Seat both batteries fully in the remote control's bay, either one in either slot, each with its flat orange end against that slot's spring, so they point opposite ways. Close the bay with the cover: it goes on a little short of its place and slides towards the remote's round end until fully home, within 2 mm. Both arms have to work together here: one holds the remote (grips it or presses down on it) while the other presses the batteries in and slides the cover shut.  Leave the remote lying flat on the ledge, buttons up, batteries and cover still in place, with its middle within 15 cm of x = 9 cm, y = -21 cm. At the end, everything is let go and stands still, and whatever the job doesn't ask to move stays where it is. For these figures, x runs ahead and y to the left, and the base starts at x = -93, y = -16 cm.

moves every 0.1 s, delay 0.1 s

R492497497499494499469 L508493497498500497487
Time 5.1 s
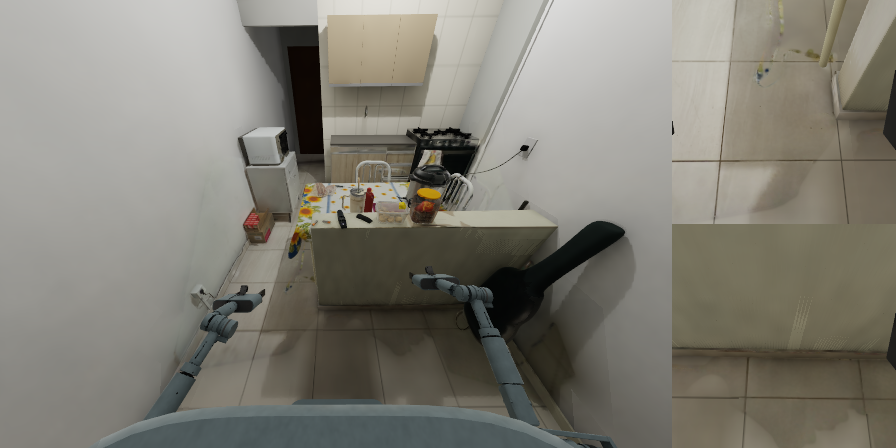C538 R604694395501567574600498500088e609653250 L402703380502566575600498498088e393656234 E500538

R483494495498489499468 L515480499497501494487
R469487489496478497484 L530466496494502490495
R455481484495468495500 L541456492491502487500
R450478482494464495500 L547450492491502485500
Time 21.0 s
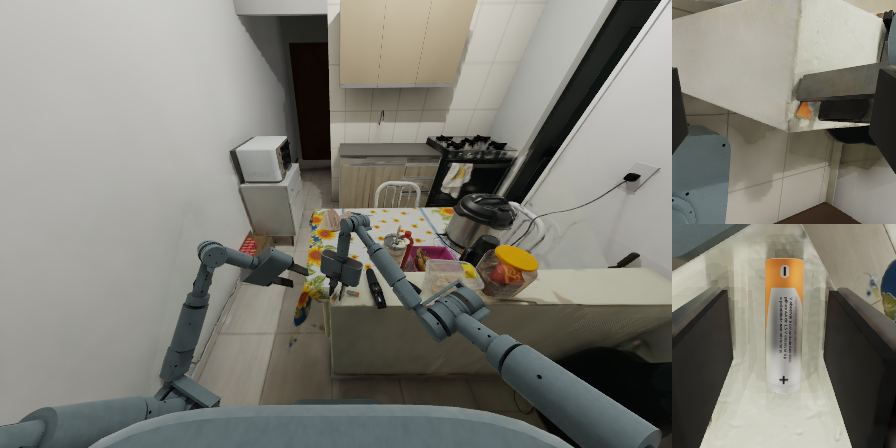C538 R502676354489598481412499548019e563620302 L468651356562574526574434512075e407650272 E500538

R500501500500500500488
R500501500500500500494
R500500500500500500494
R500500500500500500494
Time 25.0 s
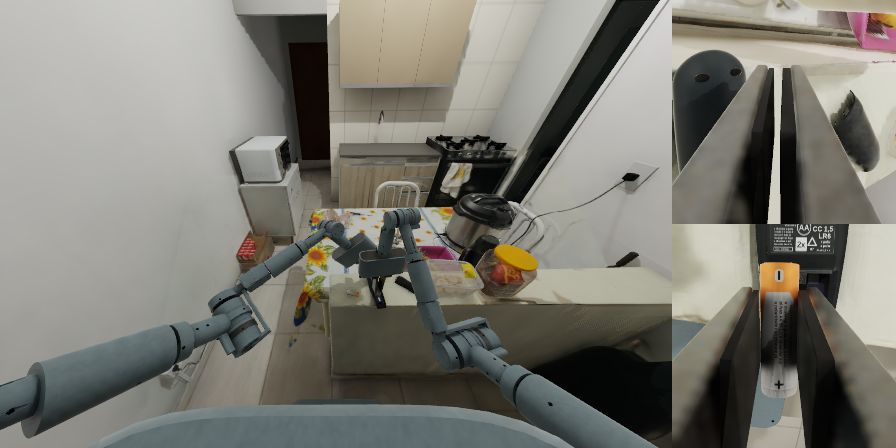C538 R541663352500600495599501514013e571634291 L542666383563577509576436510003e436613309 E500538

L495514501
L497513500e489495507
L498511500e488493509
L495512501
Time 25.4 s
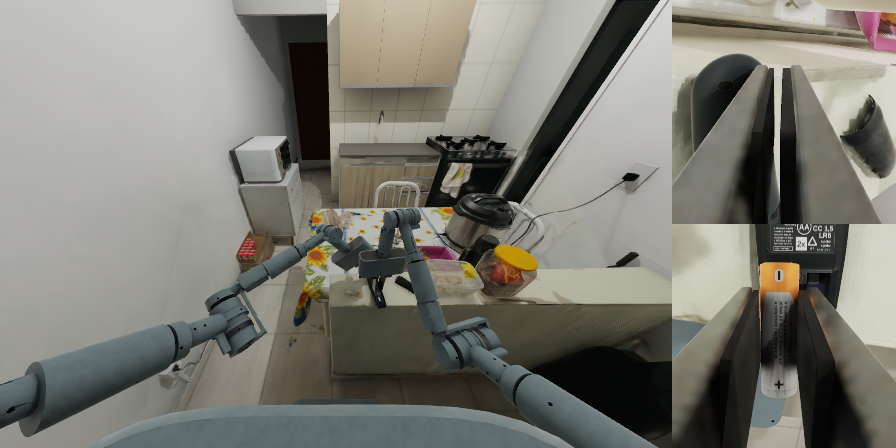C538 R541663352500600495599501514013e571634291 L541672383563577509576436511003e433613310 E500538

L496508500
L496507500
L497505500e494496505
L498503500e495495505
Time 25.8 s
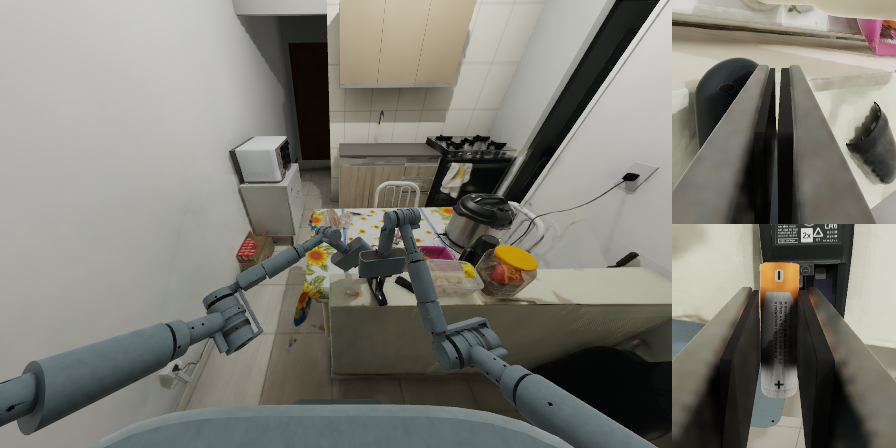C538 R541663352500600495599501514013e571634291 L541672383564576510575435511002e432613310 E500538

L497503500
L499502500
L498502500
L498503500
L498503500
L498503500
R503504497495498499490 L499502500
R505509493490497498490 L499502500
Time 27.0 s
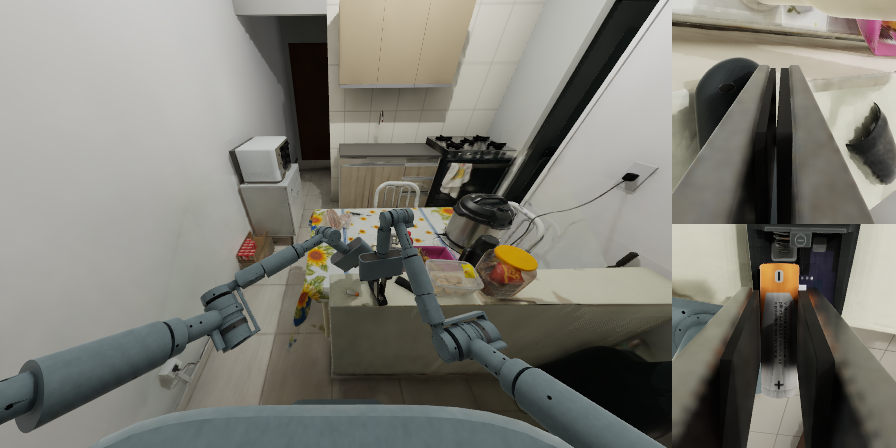C538 R543667349504598480598500519013e571631295 L541672383564576510575435511001e430612311 E500538

R500505500 L498503500
R500506500e507502501 L498502500
R500504503501499501490e507502501 L499502499
R501502506502499500490 L498503500
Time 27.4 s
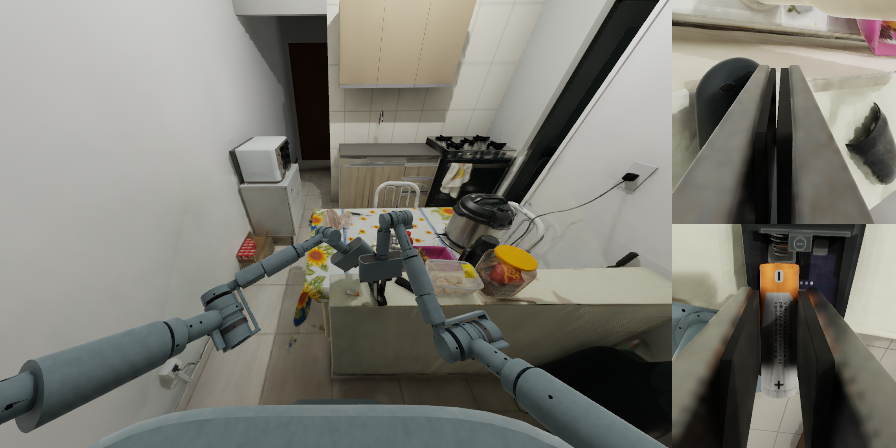C538 R542669350503598481598501520013e572631295 L541672383564576510575435510001e430611312 E500538

R499501505502500500490 L498503500
R499502505502500501490 L499503500
R499502503506500501490 L499503500
R500502500510500502490 L498502500
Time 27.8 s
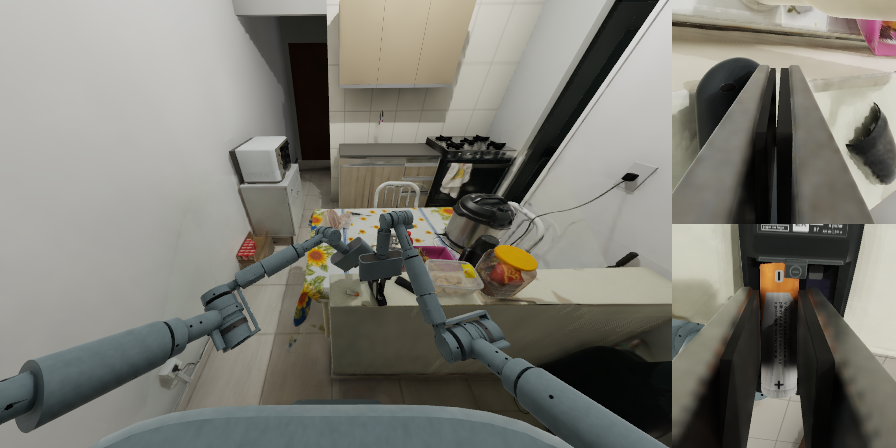C538 R542670352502599486598501520013e573633293 L541672384564576510575435510001e430611312 E500538

R500503499509500502490 L498502499
R501504498507501501490 L499503499
R500502499504500500490e509507495 L499503500
R500502499e507502501 L499503499
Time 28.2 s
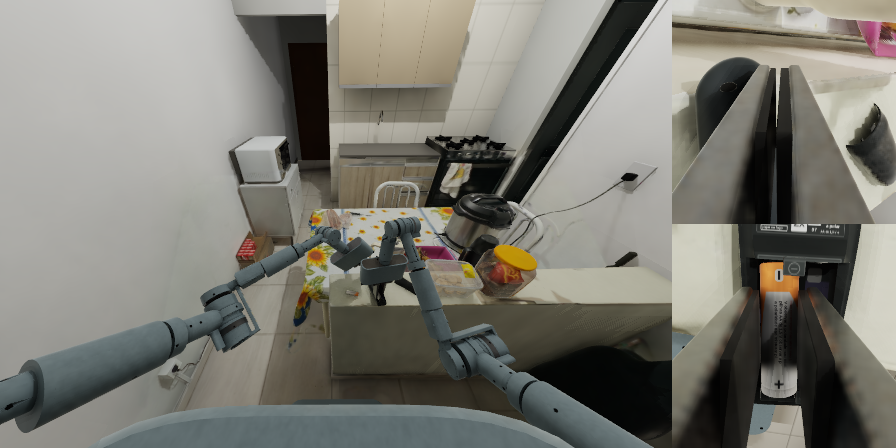C538 R542670352500600497598501520013e575638289 L541672384564576510575435510001e430612312 E500538

L499503499
L499503500
L499503499
L499503499
L499503499
L498503499
L498503499
L499503500
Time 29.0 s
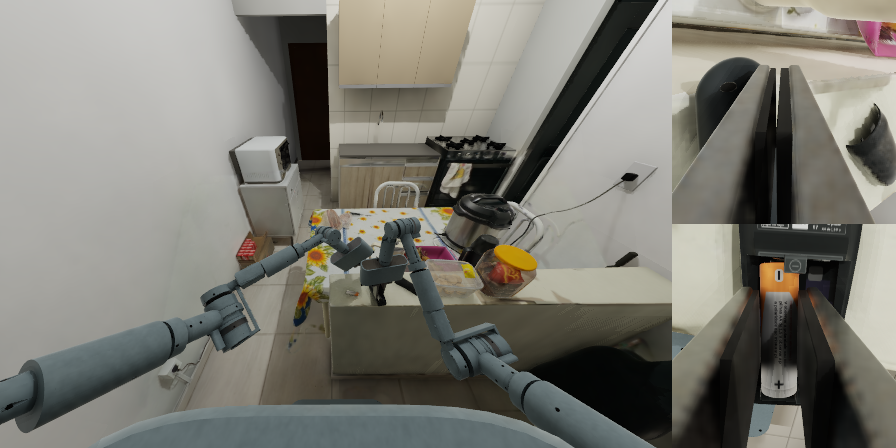C538 R542670351500600497598501520013e577638289 L541672384564576510575435510001e430612312 E500538

R500500499500500500515 L499503500
R501500499500500500515 L499502499
R501501499500500500506 L499503499
R500500498 L499503499e496495505
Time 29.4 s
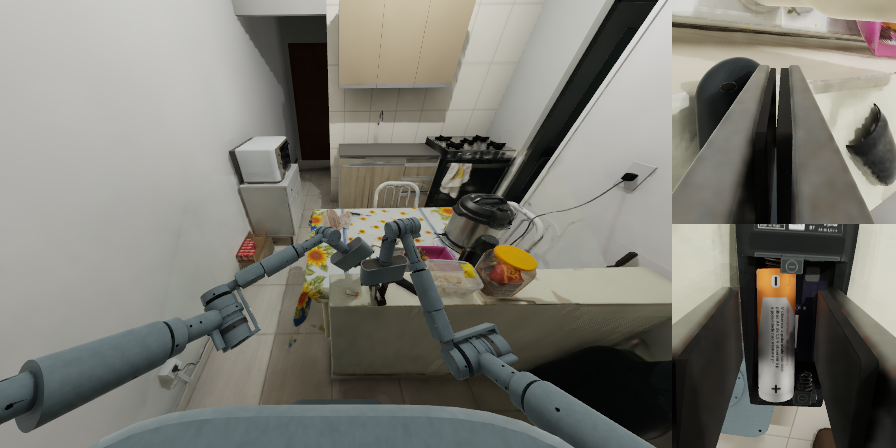C538 R542670352500600497598501520028e577638289 L541672384564576510575435510001e430611312 E500538

R500492498 L501498500e497492506
R500483499 L502494501
R496480502500495500506 L503482500
R491481503499490500506 L502472500
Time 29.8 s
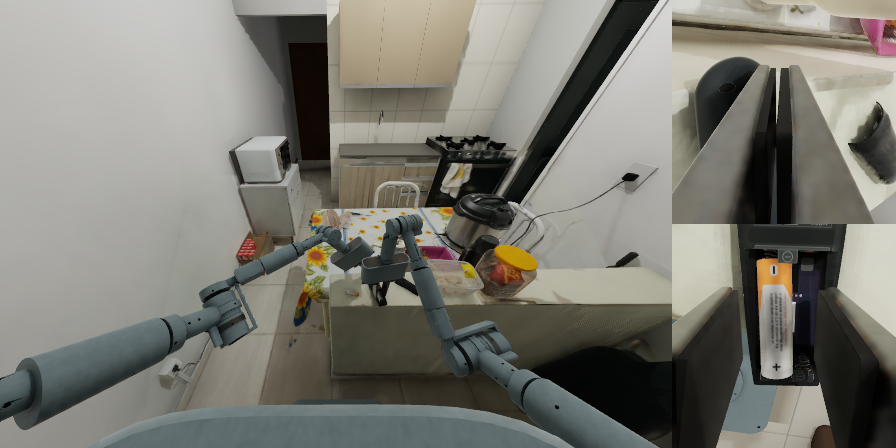C538 R543666351501600497598500521030e577636291 L540671383563577509576436511001e428610313 E500538

R481488506499476499500 L480475497
R472494508498465499500e497481520 L458483493500499500500
R469496509498462498500 L445495491
R469496509498461498500 L441502492500498500500
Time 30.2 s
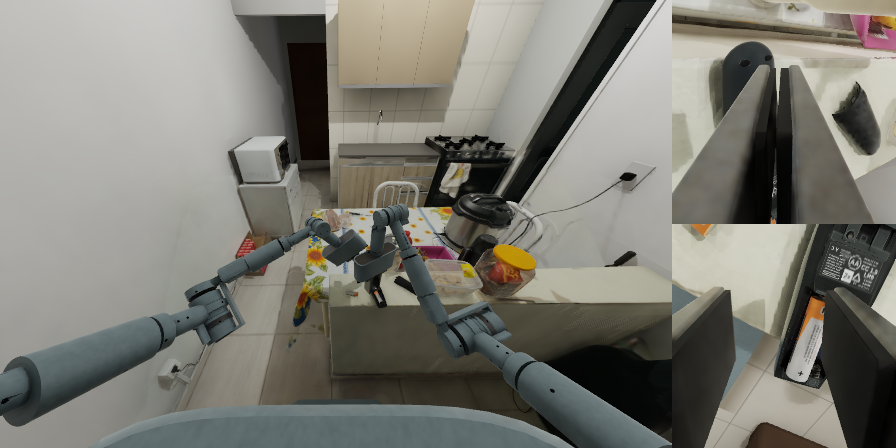C538 R532662355504600496577500564033e574628299 L527661381563577510576436511001e414613313 E500538

R470496508498462498500 L443502490
R471496509498463498500 L441504489499498500500e454523481
R477500507499472498500 L444503490e459521480
R483503504499480498500 L449502491
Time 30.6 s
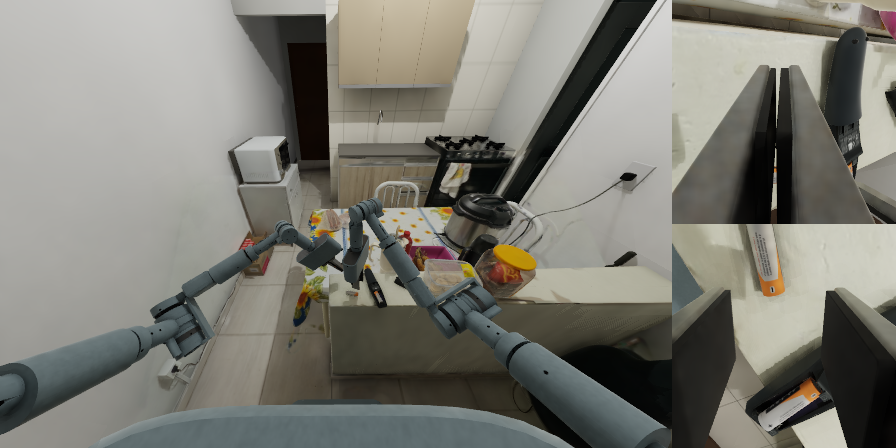C538 R520660358509600497535500594033e569620304 L503662376563577511576436513001e394621307 E500538

R491509501499490499500 L464502493
R497512501e494506493 L477502496500499500500
R500508499e495507493 L489502498
R499503497 L497501499
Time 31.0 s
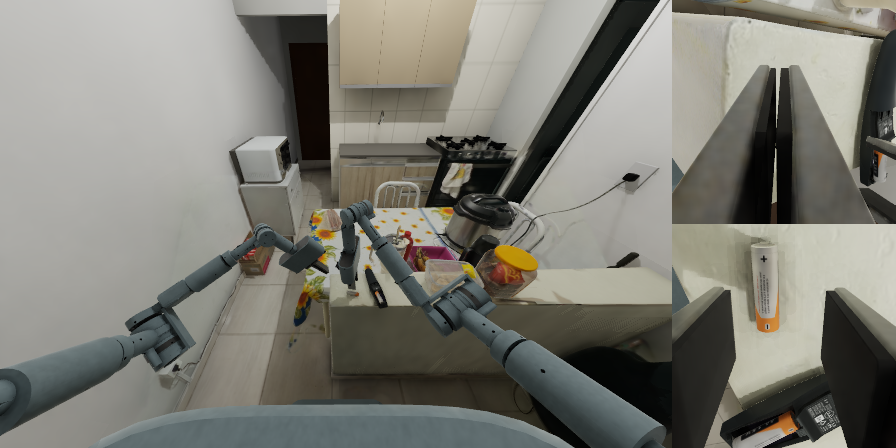C538 R518664359510599497526500596033e567619304 L492662374563577512576436514001e385623303 E500538

hold
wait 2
R499504498499499495500
R498509497497498489500
R497515497497497488500
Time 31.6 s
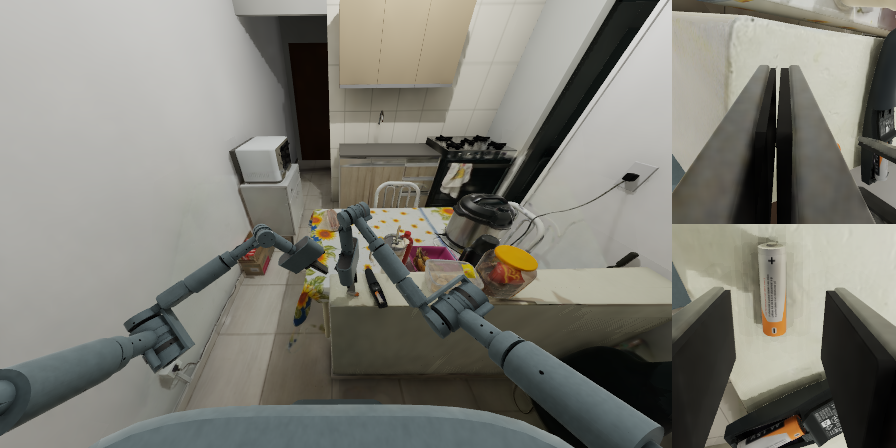C538 R518666357518598494525501597033e564618304 L492662374563577512576436514001e385624303 E500538

R498520497497498490500
R499518498498499495500
R500516499
R500509500
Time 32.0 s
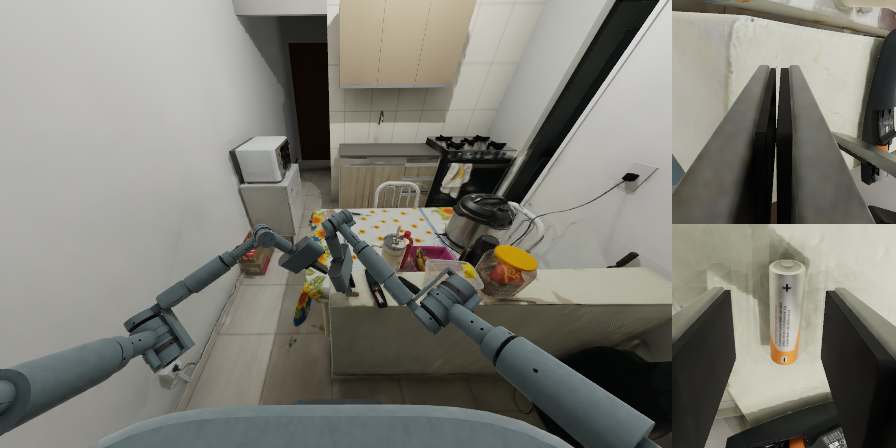C538 R516673357526596493523501597033e558614304 L492662374563577512576436514001e385624303 E500538

R500503499e497503496
Re497503496
hold
hold
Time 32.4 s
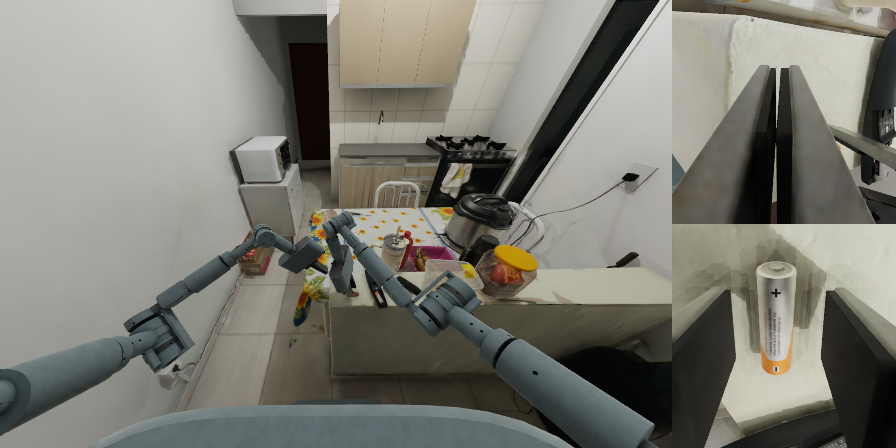C538 R518674357527596493523501597033e557615303 L492662374563577512576436514001e385624303 E500538

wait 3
R500503499
R500506500
R500505500500500500474
R500502499500500500474
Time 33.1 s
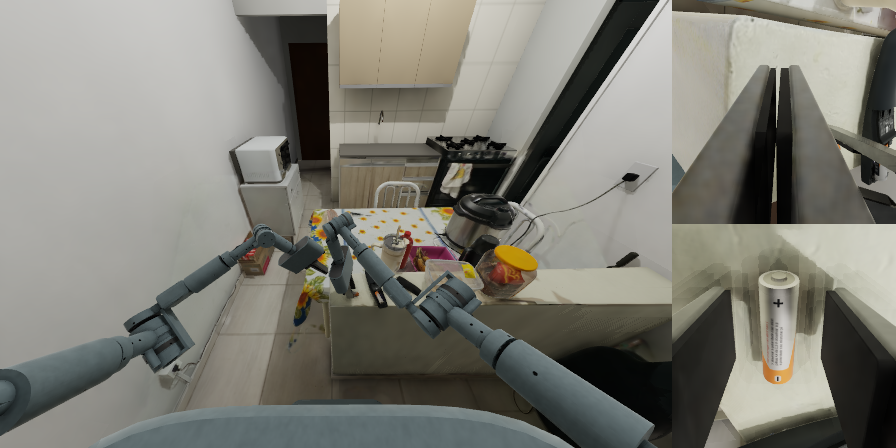C538 R517675357526596493523501597026e557616303 L492662374563577512576436514001e385624303 E500538

R500500499500500500490
R500500500500500500495
R500501500500500500495
R500501500500500500495
R500490500
R500480500
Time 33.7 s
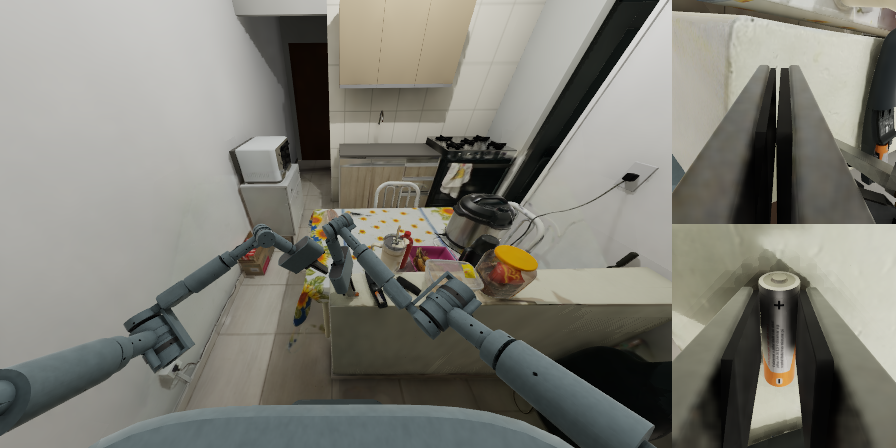C538 R517675357526596493523501597013e557616303 L492662374563577512576436514001e385624303 E500538

R503471500500504502490
R507464498500507503490
R510475498500521510490 L510501501
R512488497500534516490 L520501503
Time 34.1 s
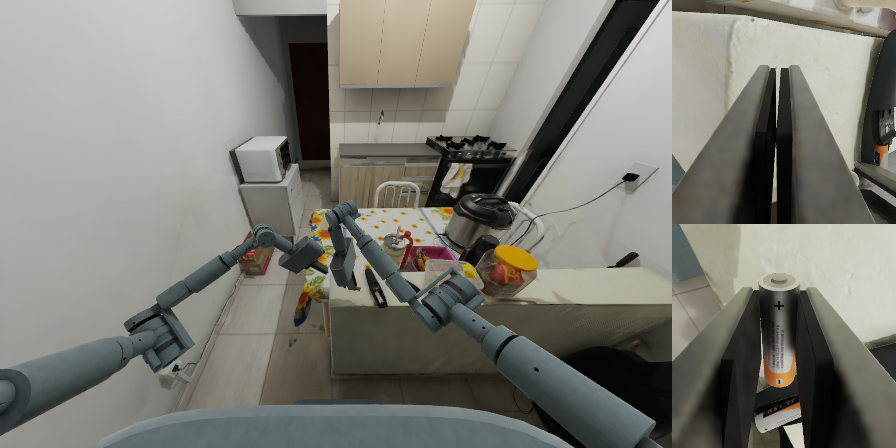C538 R518661356517598490538503593013e561616303 L492662374563577512576436514001e387623304 E500538

R517496495499538518490e521531485 L537500505500499500500
R518497494499538518490e519534479 L549499507
R518498494499537518490 L553499506
R518499496498537517490 L554498506
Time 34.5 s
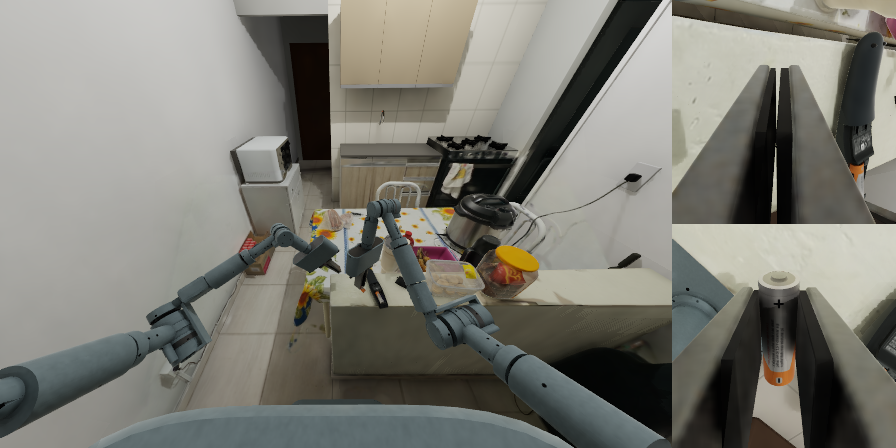C538 R526658354484598488580520557013e569627297 L511663377563577512576436515001e401621307 E500538

R526501498498528513490 L555498506500499500500e550491507
R533501499499518509490 L554499506e550488505
R538505504500509504490 L548505507
R541508507e532507501 L541510510
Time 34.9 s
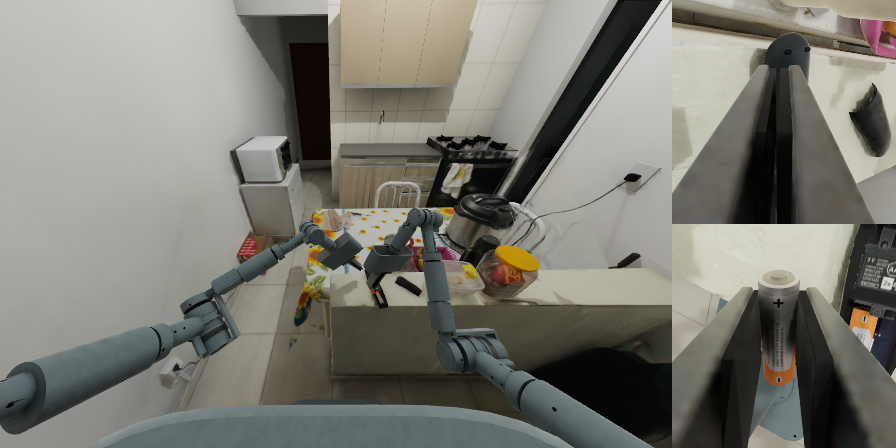C538 R538659354467594494589533531013e576636290 L532663380563577513575436516001e419617311 E500538

R527511505e524505501 L527511509
R514514503 L516509506
R504508500 L507505503
R501503500 Le498496503
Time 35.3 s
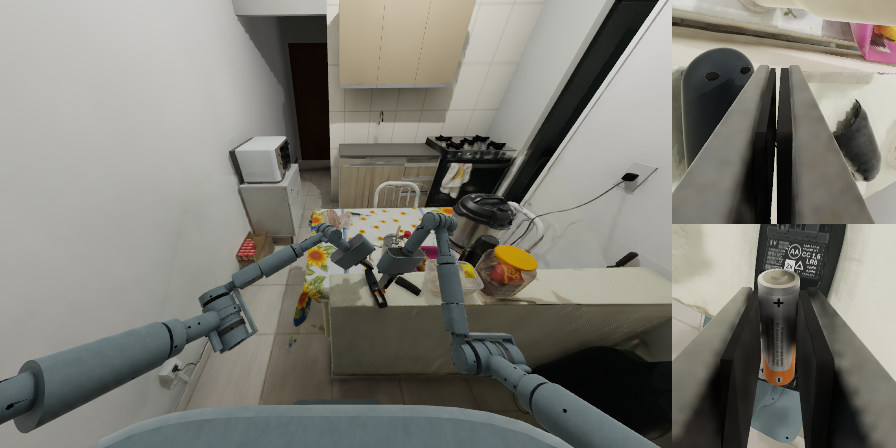C538 R546663356467594494589533530013e583638290 L540668383562578513576437516001e429612312 E500538

Le496498503
hold
hold
hold
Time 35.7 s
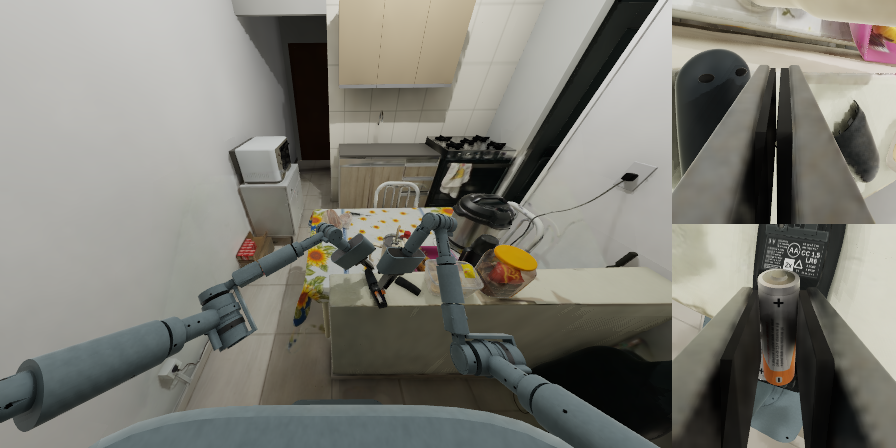C538 R546663356467594494589533530013e583638290 L541667383562577512575436516001e428612312 E500538

L496507500
L494514501
L495515501
L497514500
L497512499
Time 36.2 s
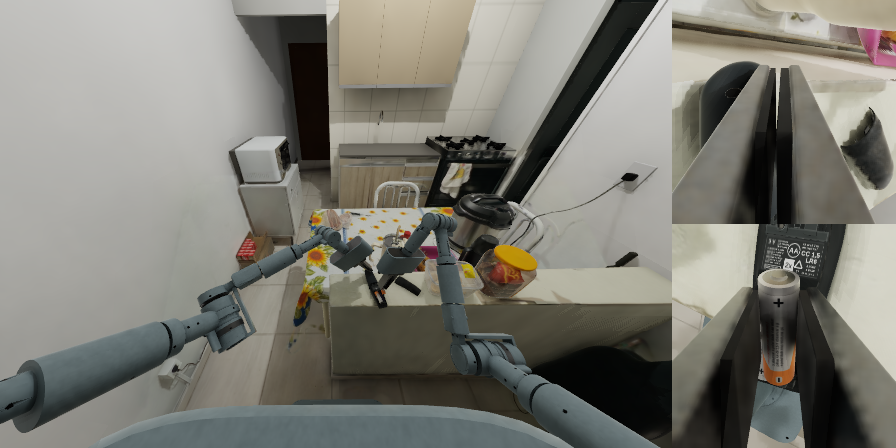C538 R546663356467594494589533530013e583638290 L539671383563577513575436515001e428613311 E500538

L496510499
L497506499
L498503500
L498502500
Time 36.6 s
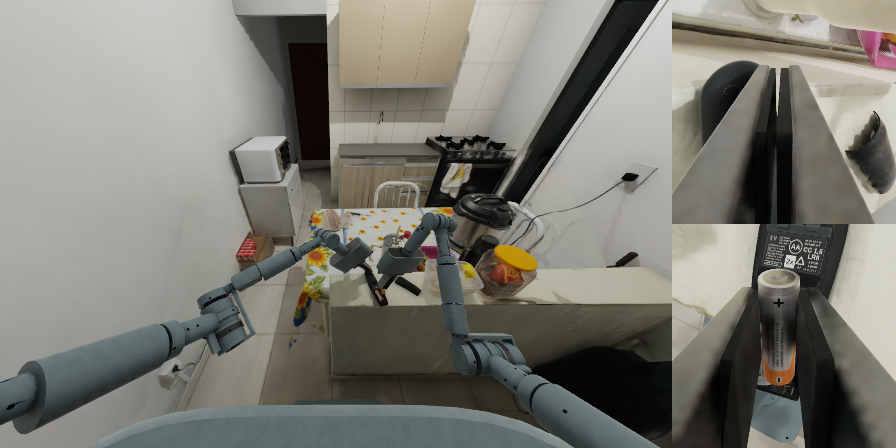C538 R546663356467594494589533530013e583638290 L539672384564576513574435516001e427614311 E500538

L499503499
L499503500
L498502500
L498502500
L499503500
R500506498497500500490 L499502500
R500511496493501499490 L499502499
R500510496494501499490 L498503500
R500509497496500499490 L498503500
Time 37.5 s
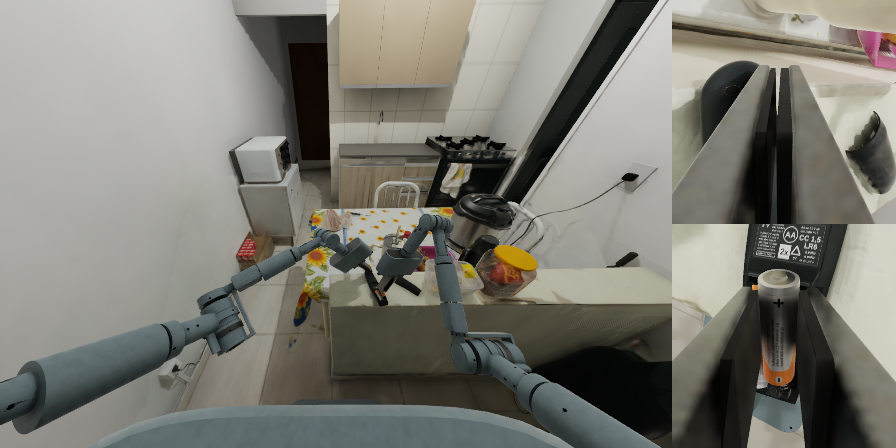C538 R546666355468594488590534528013e583637291 L539672384564576513574435516001e427614311 E500538

R500508498497500499490 L499502500
R500506499 L499502500
R500504498498500500490 L499503500
R501503496497500500490 L499502499
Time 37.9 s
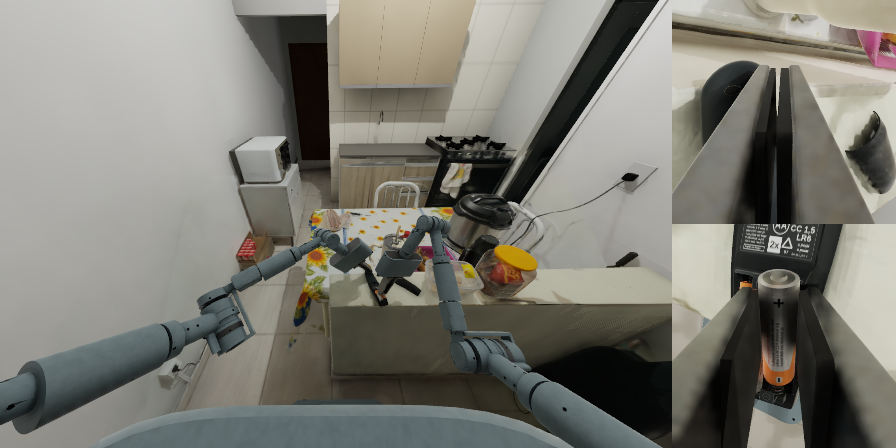C538 R546668354468594485590535527013e583637291 L539672384564576513574435516001e427614311 E500538

R501501495497500500490 L498502499
R501501495497500499490 L498503500
R501501495 L499503500
R501500495497500499490 L499503500
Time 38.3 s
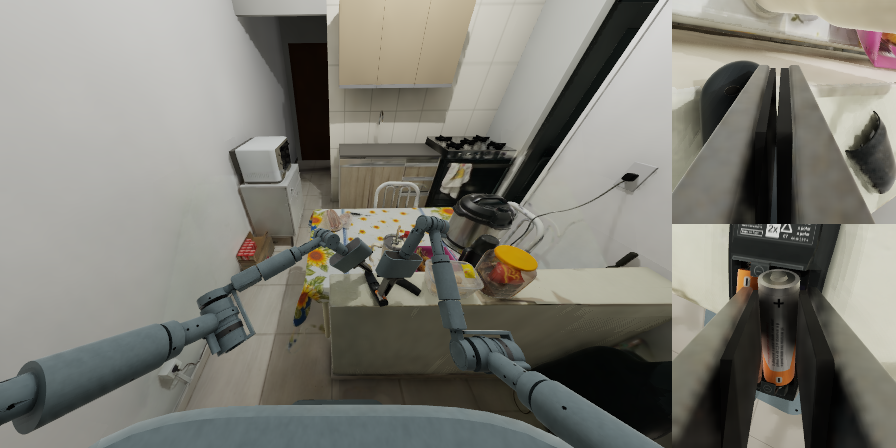C538 R546668353469593482590535526013e583636292 L539672384564576513574435516001e427614311 E500538

R501501497494500499490 L499502500
R500502499492500499490 L499502500
R500502500493500499490 L498503500
R500502500494500498490 L498503500
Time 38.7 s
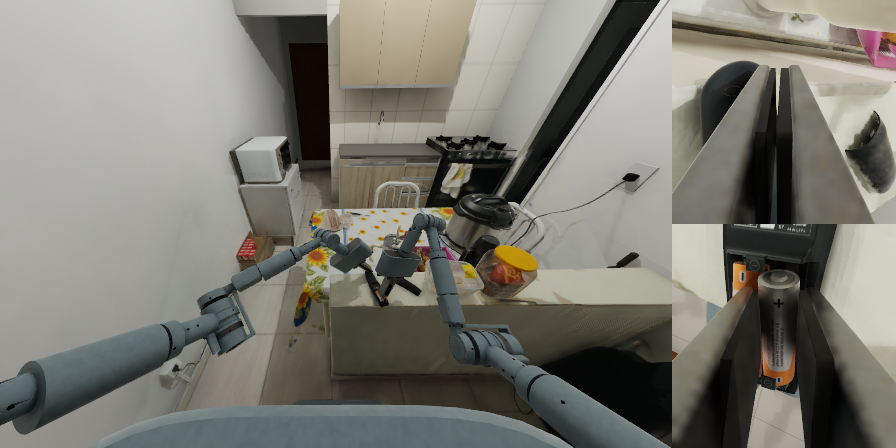C538 R547669352471592473591536522013e582634295 L540672383564576513574435516001e428614311 E500538

R500501499497500499490 L499502500
L499502500
L498503500
L498503500
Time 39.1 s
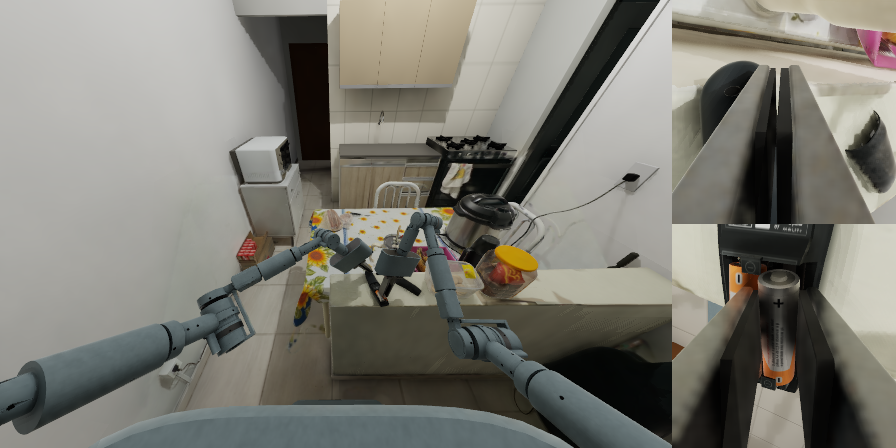C538 R547669352472591471591535521013e582632296 L540672383564576513574435516001e427614311 E500538

L498503500
L498502500
L499502500
L499503500
L498503500
R500501500499500500515 L498502500
R500501501499500500515 L499503500
R500501501500500500507 L498503501
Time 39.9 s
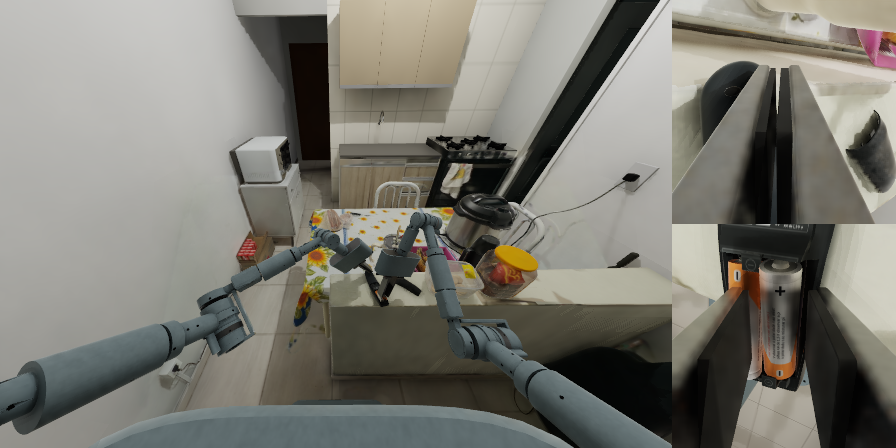C538 R547669352471591470591536521028e582632296 L540672383564576513574435516001e427614311 E500538

R500501501 L498502500
R500490498 L499502500
R501480495 L498503500
R499483500507501491500 L498503500
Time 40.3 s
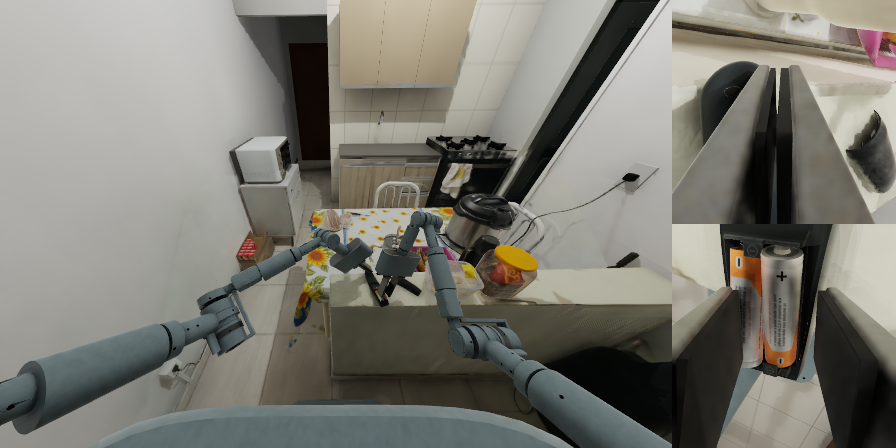C538 R548666350472591470591535521028e581632296 L539672383564576513574435516001e427614311 E500538

R496490504514502483500 L498503500
R493495505516502481500 L499502500
R494500505515502481500 L499502500
R496506503509501489500 L498503500
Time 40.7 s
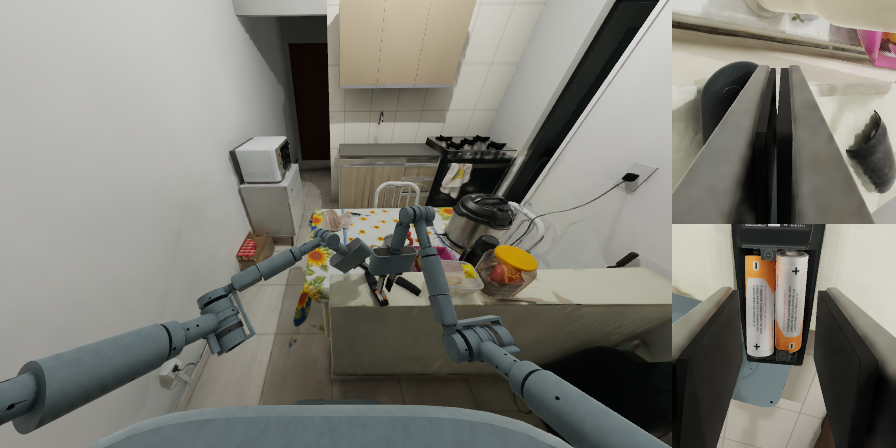C538 R546663353494599489597509522028e578633295 L539672383564576513574435516001e427614311 E500538

R497510501503500496500 L498503500
R500507500 L499502500
R500502499 L499503500
L499503500
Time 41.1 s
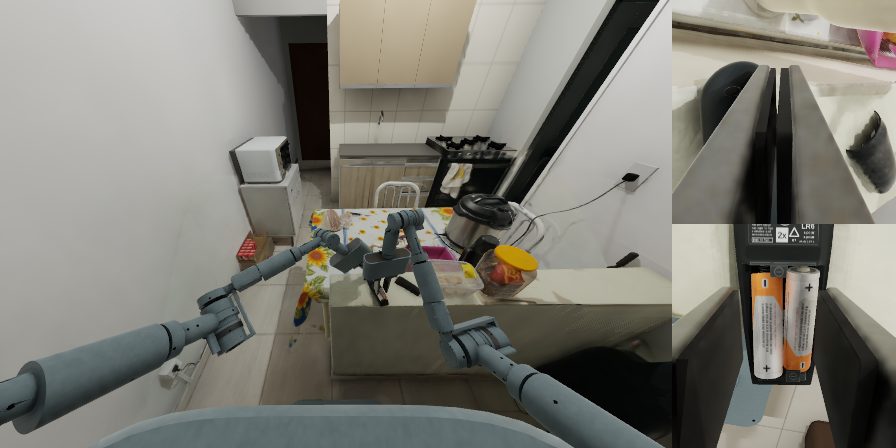C538 R544665353500600495597501523028e576635293 L539672383564576513574435516001e427614311 E500538

L498502500
L498502500
L499503500
L499503500
L498502500
R501502500495500499481 L498502500
R501503500490500498481 L499503500
R501502500491500498494 L499503500
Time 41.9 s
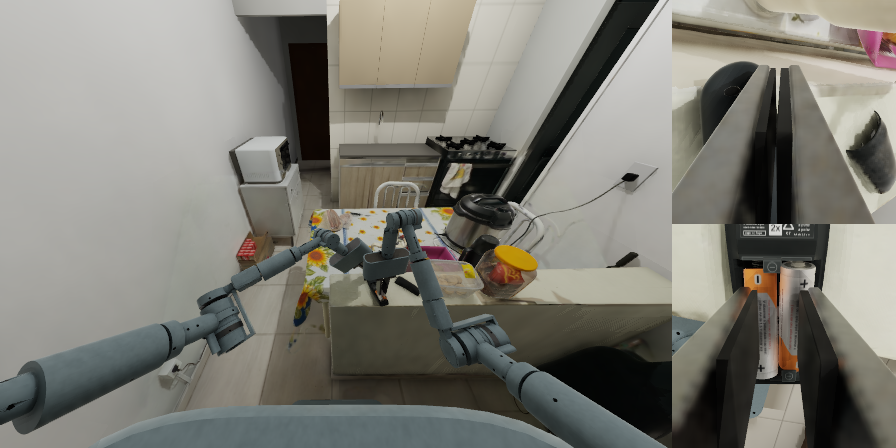C538 R545666353502599489598500522012e576633294 L539672384564576513574435516001e427614311 E500538

R501503499493499498500 L499502500
R500504499496500499500 L499502500
R500506498 L498503500
R501507497 L498503499
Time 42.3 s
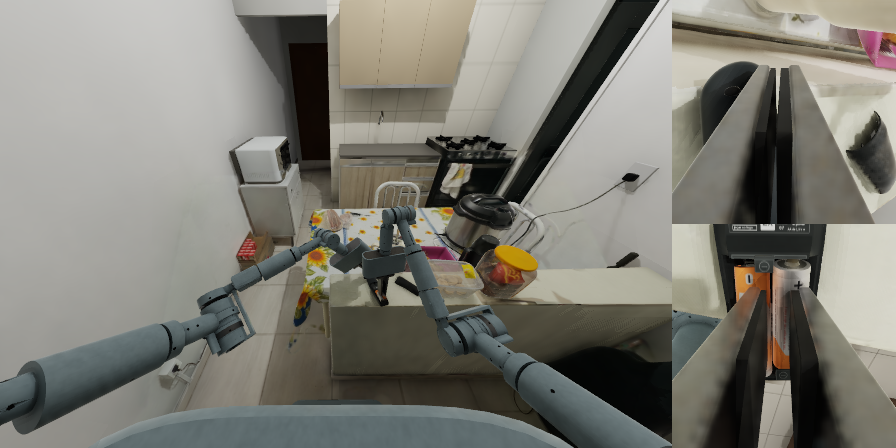C538 R546667352504598481598500522008e575630297 L539672383564576513574435516001e427614311 E500538

R501507497 L498503500
R500507497 L499502500
R500507497 L499502500
R501504498505499501500 L498503500
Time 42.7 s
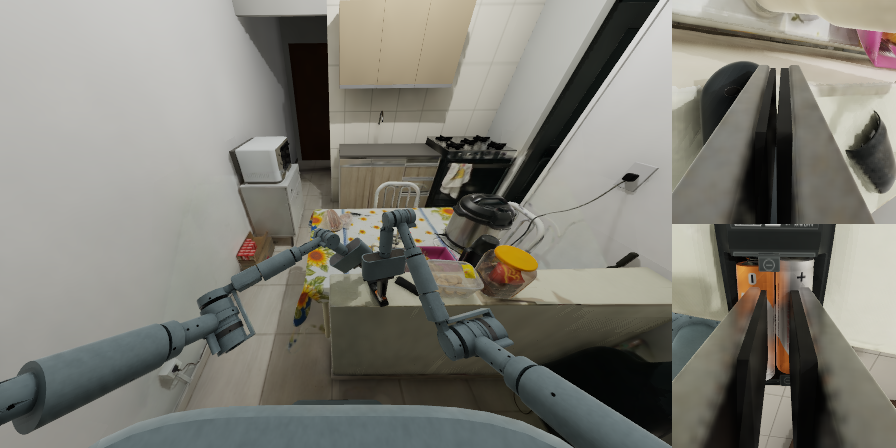C538 R545669351504598482598500522008e575632295 L539672383564576513574435516001e427614311 E500538

R500502499510499502500 L498503500
R500502499510500502500 L499503500
R500502498508500502500 L499503500
R500502498504500501500 L498503500
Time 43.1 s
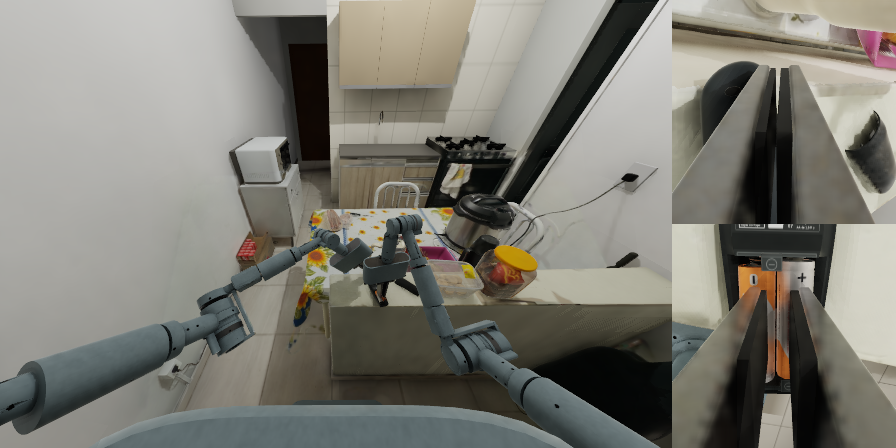C538 R545669352501600496597500523008e577637290 L539672384564576513574435516001e427614311 E500538

R500502499 L498503500
Re504500502 L499503500
R500502499e504500502 L499503500
R501502499 L498503499
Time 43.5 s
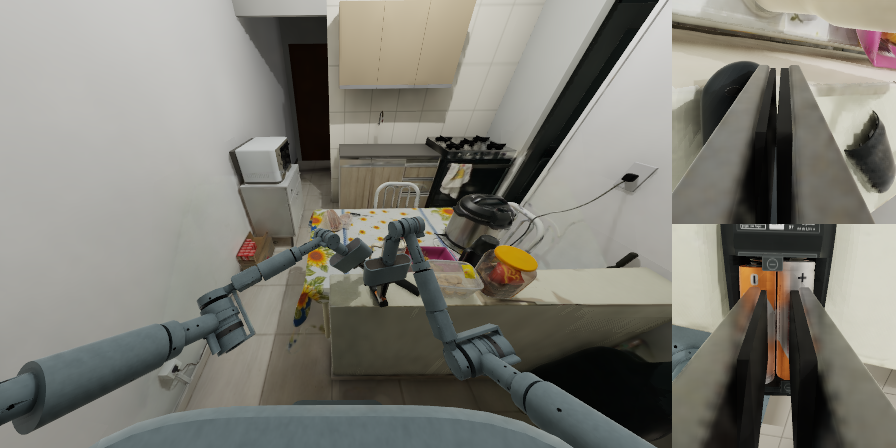C538 R545669351500600497597500522008e578638289 L540672384564576513574435516001e427614311 E500538

L498503499
L498503500
L499504500
R500492501 L499504500
